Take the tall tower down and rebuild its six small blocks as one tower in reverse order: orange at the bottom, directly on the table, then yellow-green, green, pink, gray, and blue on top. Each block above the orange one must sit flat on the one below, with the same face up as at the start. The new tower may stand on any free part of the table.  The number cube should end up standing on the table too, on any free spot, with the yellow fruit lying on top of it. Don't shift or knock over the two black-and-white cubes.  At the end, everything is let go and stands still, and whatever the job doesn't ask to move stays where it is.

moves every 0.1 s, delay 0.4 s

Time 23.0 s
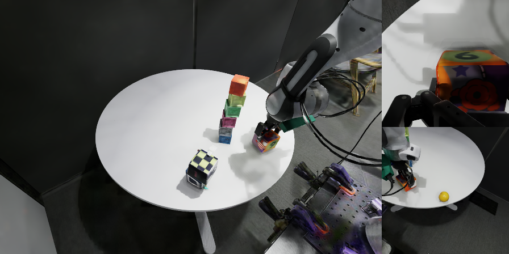C545 R585663390500600499408500461088e603501336

R498429501501494500500
R499416498500490500500
R498410495500485500500
R499409493500482500500
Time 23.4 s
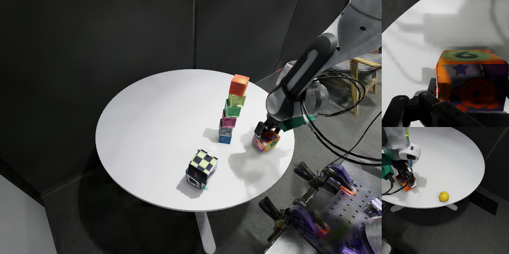C545 R584660392500600500408500461088e604498333

R498411493500480500500
R496414494501479499500
R492417496501478499500
R488419499501477499500
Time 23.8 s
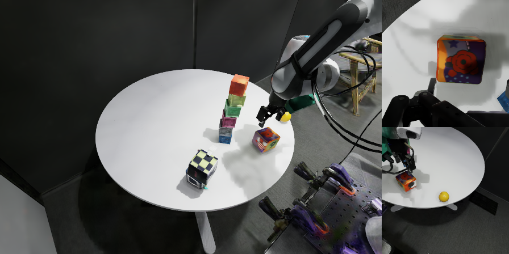C545 R581641393500600499412499453088e609488323

R480423503501477499500
R473426508501477499500
R462435512501478498500
R454443516501478498500
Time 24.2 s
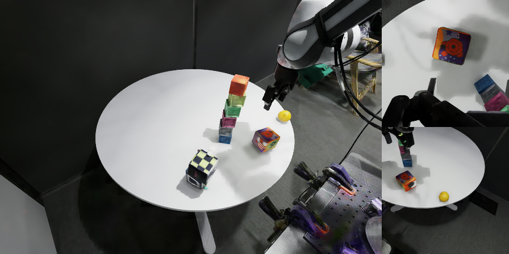C545 R577614393499600499424499435088e617479307

R453462517501481498500
R458478518501485497500
R466493518501489497500
R473500519500491497500
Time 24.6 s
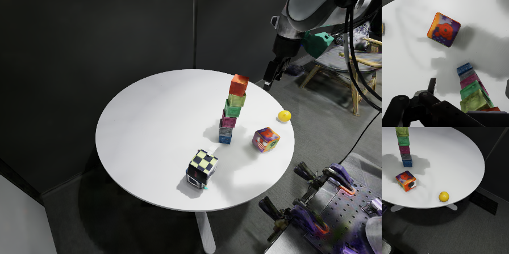C545 R566594394498600499440498420088e620476301

R482502517500493497500
R486502516500495497500
R488501514501496498500
R489501513501496498500
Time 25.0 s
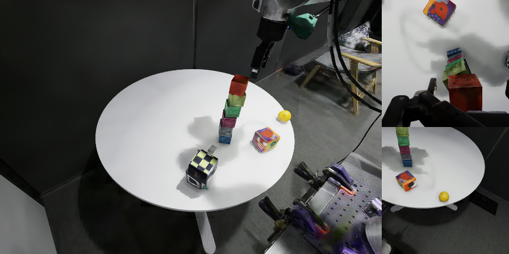C545 R555588395497600500450499414088e617477302

R490501511501496498500
R490501511501497498500
R491501511501497498500
R491501511501497498500
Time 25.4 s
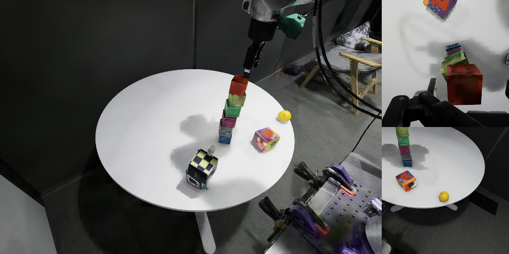C545 R549589398498600499454498411088e613479306

R493500510501497498500
R495499510501498498500
R498499509501498498500
R500498508
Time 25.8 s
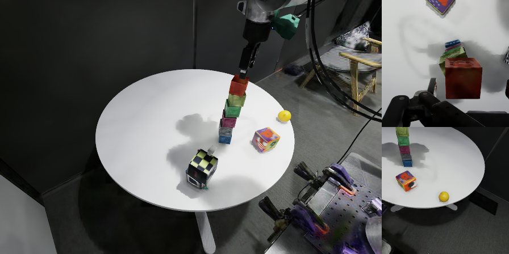C545 R546590399498600499455499411088e612480307

R501498508
R501498507
R501498507
R501499505
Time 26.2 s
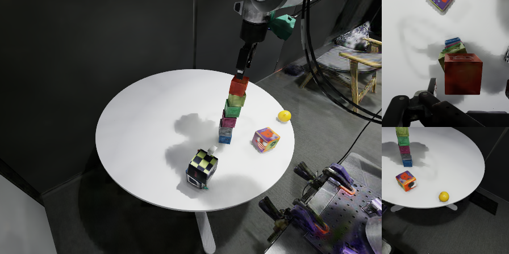C545 R545590399498600499456499410088e611480308

R501500503
R502500502
R501500500
R501500500
